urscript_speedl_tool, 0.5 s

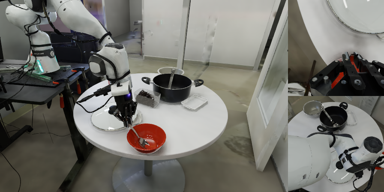R -69 479 614, 12 99 -12, 65 1 76, 14. Camera 549, 0 48 88, 100 0 0

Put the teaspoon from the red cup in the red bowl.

speedl(in_tool([0.001, -0.001, 0.000, 0.00, 0.00, 0.00]), a=5)
rq_move(255)
